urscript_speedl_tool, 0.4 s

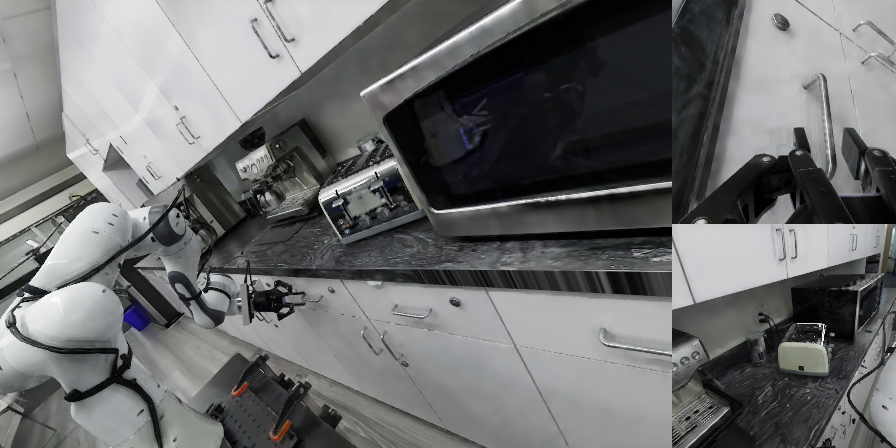R -442 489 938, 93 32 -20, -38 82 -44, 28. Camera 371, -20 32 93, 85 53 0

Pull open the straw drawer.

speedl(in_tool([0.000, 0.001, 0.007, 0.01, -0.01, 0.01]), a=5)
rq_move(255)
